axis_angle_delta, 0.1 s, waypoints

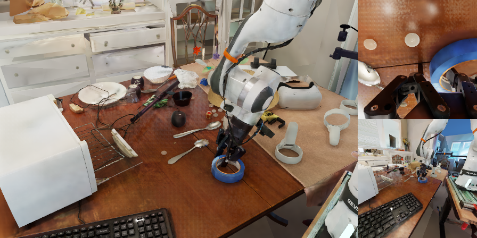R 430 -26 11, 19 39 -90, -90 44 0, 43. Camera 4 642 694, 57 -61 -55, -73 -68 0

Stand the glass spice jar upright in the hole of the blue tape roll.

position: -0.1 0.2 0.5; rotation: 0.64 -0.62 0.45 0.8; gripper: 4.2
